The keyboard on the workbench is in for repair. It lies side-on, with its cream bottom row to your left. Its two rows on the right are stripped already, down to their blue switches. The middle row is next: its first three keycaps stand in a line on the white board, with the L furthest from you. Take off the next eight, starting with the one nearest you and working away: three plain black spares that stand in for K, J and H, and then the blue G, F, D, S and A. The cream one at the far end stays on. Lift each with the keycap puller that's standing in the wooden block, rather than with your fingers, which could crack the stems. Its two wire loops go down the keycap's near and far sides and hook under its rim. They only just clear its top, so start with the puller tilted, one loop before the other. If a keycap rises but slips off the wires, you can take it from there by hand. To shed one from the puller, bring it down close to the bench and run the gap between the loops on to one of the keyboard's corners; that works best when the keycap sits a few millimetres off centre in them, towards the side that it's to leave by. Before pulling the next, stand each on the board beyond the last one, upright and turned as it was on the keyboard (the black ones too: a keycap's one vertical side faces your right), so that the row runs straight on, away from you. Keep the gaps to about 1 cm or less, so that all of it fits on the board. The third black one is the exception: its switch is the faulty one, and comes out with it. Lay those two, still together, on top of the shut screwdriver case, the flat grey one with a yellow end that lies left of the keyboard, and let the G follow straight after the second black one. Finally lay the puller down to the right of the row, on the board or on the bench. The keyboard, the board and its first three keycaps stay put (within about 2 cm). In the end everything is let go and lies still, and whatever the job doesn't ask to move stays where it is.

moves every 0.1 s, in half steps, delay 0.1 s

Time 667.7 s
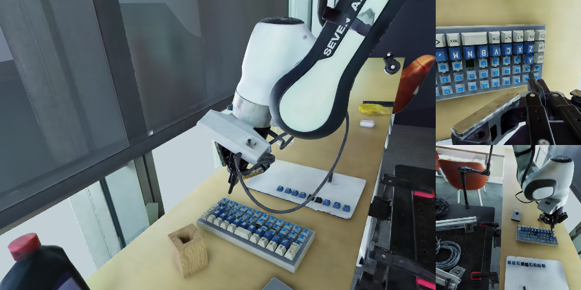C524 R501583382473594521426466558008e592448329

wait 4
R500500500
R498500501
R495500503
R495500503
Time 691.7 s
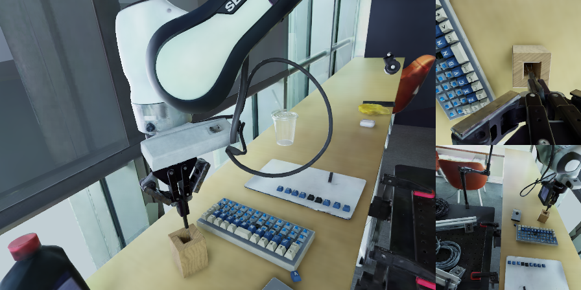C524 R476580354502600500414502448008e581464332

R494524499
R494522499
R494524499
R494524499
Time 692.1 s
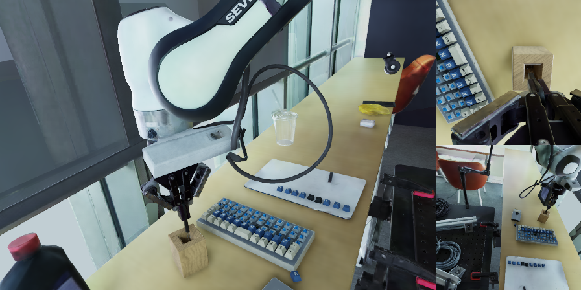C524 R476582353502600500414502448008e580465332

R494522499
R493522500
R493522500
R493520500
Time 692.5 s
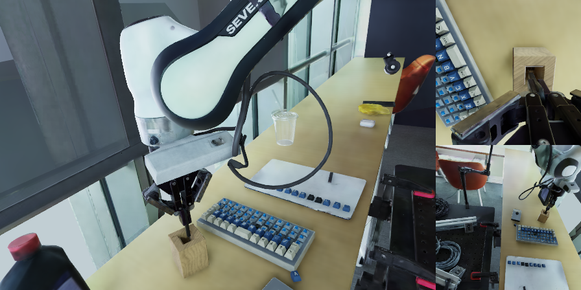C524 R476585353502600499414502448008e580466332

R493516500
R493510500
R493506500
R493504500
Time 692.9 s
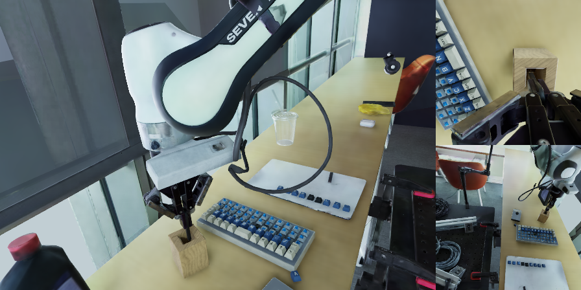C524 R476587353502600499414501448008e579467332

R493504500
R497502499
hold
hold
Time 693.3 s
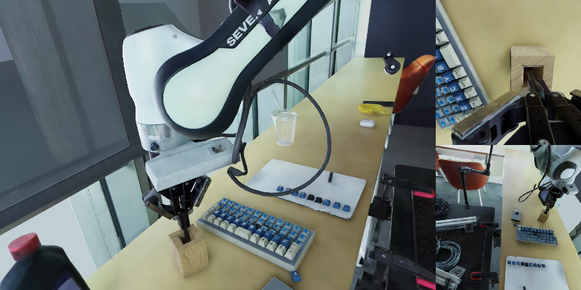C524 R475587353500600500414500448008e579468332

hold
R503500498
R504500499
R504500499
R504500499
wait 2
R503496501
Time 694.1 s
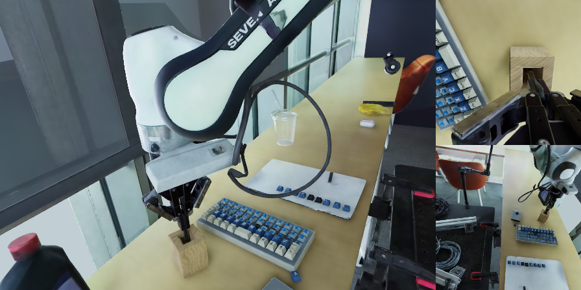C524 R475588353500600500414500448008e579467332

R501496502
R501496502
R501496502
R501496502
R503496501
R502496499
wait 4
R502500499499500498525
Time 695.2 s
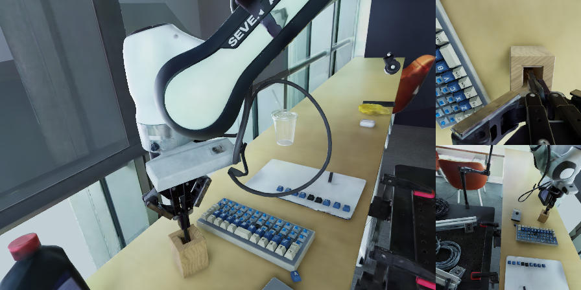C524 R475587353500600500414500448008e579467332

R500500500500500500525
R504486492500500500524
R508474487500500500515
R518448473500500500506
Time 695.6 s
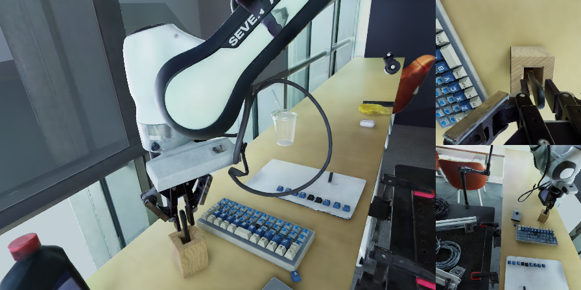C524 R475587353500600500414500448029e580466332

R526426463
R548428457499504498500
R569438455499510498500
R589476463498516497500
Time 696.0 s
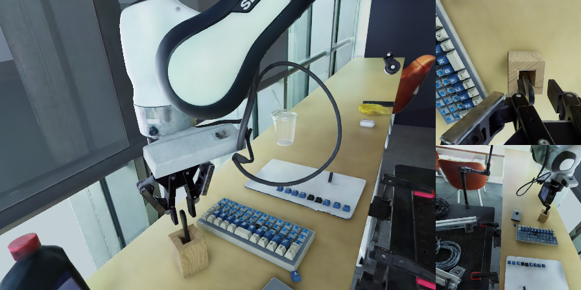C524 R478578349499600501414500449032e583459329

R598510474497520499500
R597534482497522499500
R596546488498522501500
R593546487498524501500
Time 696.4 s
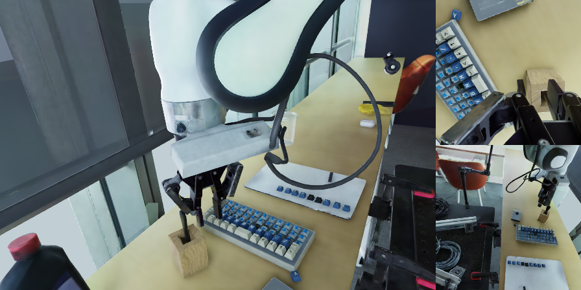C524 R493580345501600500409501459032e590450327

R587540486499524503500
R585536483499524503500
R585534483499522503500
R582534482499522503500
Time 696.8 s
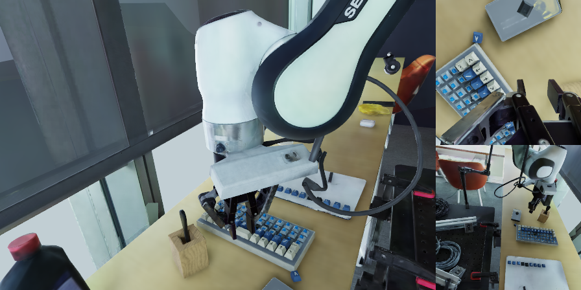C524 R505587344501600500405501469032e592446327

R581534484499522503500
R579536485499524503500
R575534485499524503500
R548522489499516503500
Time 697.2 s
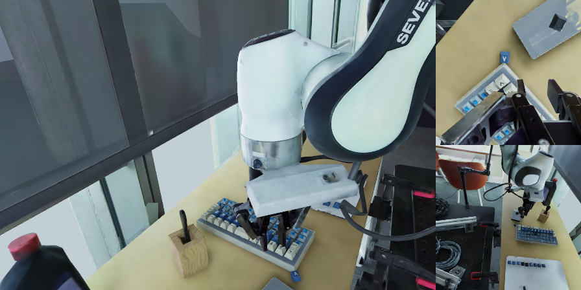C524 R518593342502600500402502481032e595444325

R534524489499512503500
R519526492498510504500
R514530493498508504500
R510532493499506503500
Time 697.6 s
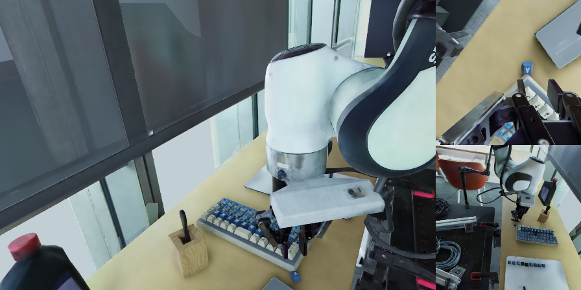C524 R526598341501600500401501488032e595443325

R499528496
R491530497
R483530497
R479532497
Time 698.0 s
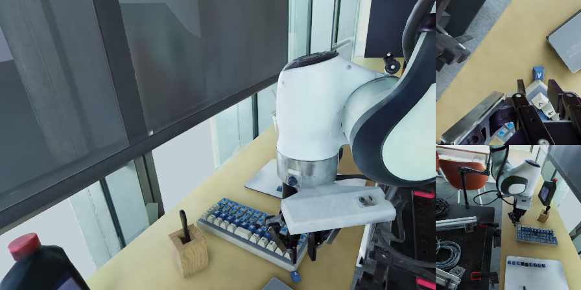C524 R530601341501600500401501490032e595444325

R479532497
R476532497
R476534497
R473528496
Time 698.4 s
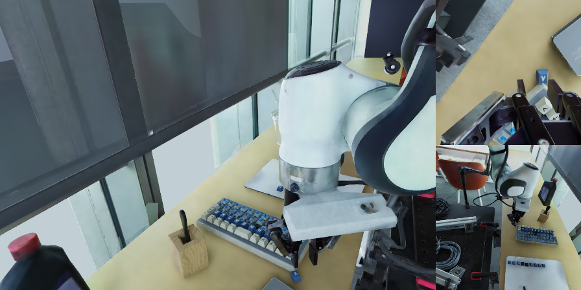C524 R531604341501600500401501490032e593445325

R472524498
R469518497
R469514497
R469514497
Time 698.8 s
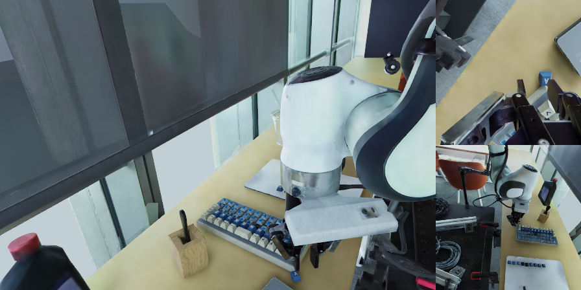C524 R531605341501600500401501490032e592446326

R469514497
R472514498
R479512497
R489508498
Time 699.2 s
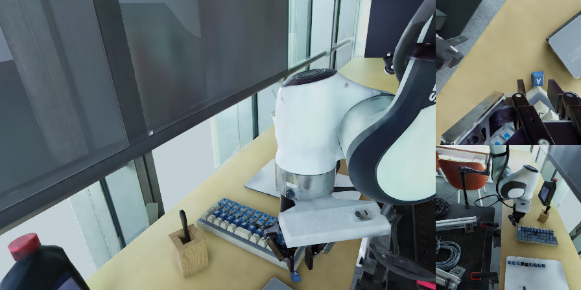C524 R528606341500600500400500490032e591447325

R496504498
hold
R503496498
R504494499
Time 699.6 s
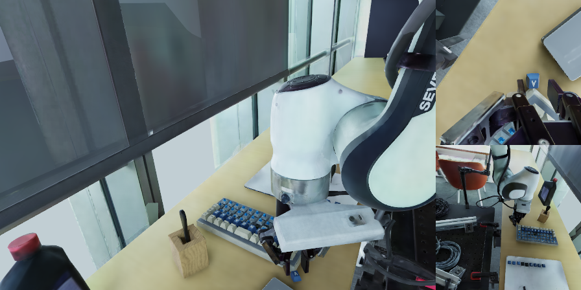C524 R527607340500600500401500490032e590449326

R503494501
R503494501
R503494501
R503494501
R503494501
R503494501
R504494502
R506496501
R507498500
R507498500
R506500498
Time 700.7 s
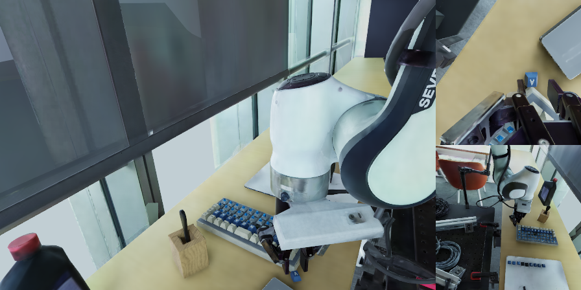C524 R526607341500600500401500490032e590449326

R504500499
hold
hold
hold
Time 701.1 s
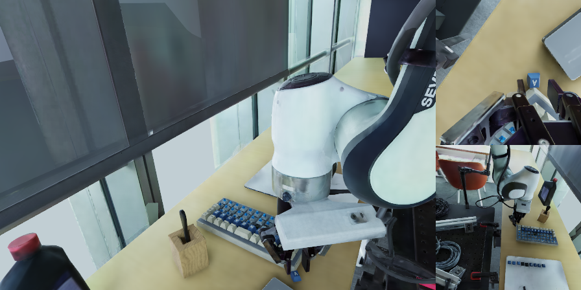C524 R527607340500600500401500490032e590448326

hold
R499506498500502500500
R501512497
R501514497
R501520497
R499524498
R497528499
R496528501
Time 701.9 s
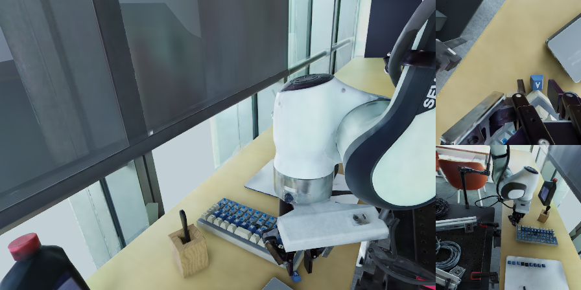C524 R528607340501600499401501490032e590449326

R493524500
R491522501
R489518502
R489516502
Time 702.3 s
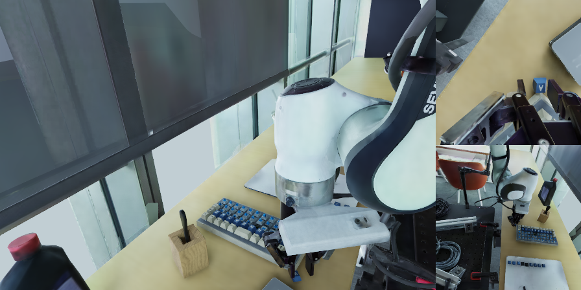C524 R529608340501600499401501490032e590449326

R489516502
R489516502
R491512501
R491508501
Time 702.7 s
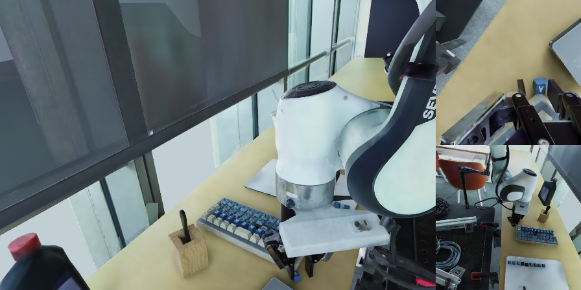C524 R529610340500600500401500490032e589450326

R491504501
R493500500
hold
hold
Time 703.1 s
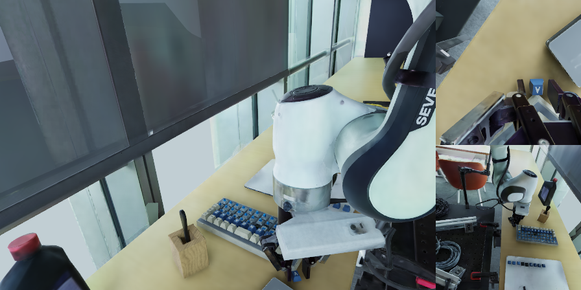C524 R527611340500600500401500490032e588451326

R503498498
R504498499
R504498499
R504498499
R504498499
R504498499
R504498499
R504498499
R504498499
R504498499
R504498499
R504498499
R504498499500502500468
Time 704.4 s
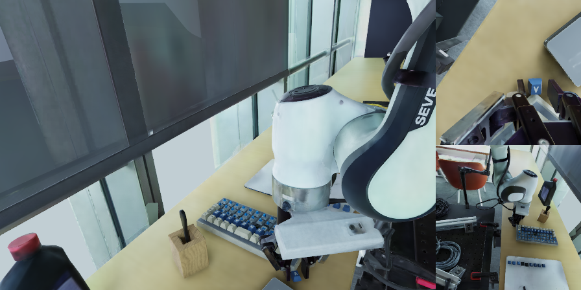C524 R527611340500600500400500491032e588451326

R504498499500502500468
R502498499500500500470
R502496499500500500480
R500496500500500500486
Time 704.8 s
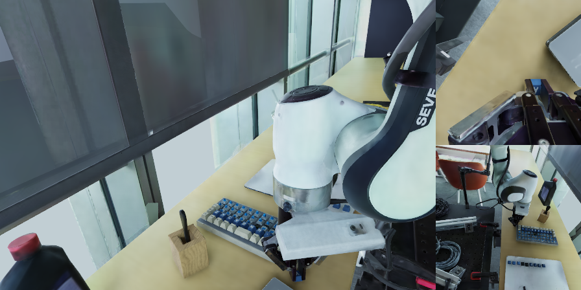C524 R527611340500600500400500491015e588451326

R500496500500500500486
R500496500500500500486
hold
hold
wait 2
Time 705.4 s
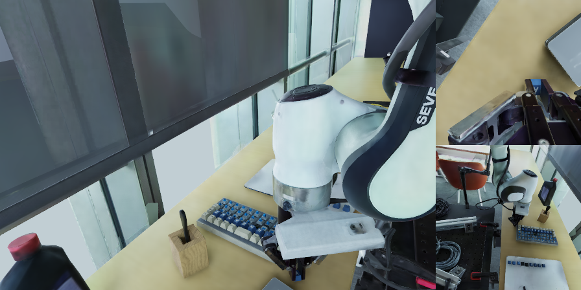C524 R527611340500600500400500491015e588451326

R502482499
R501466497
R501440497
R502418496
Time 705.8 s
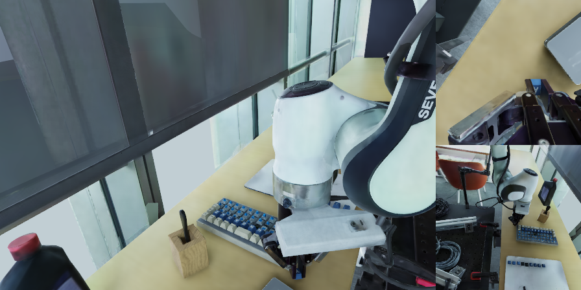C524 R527608340500600500400500491015e590449326

R503424525500508500490
R506438554500516500490
R507460570500520500490
R507482588500522500490
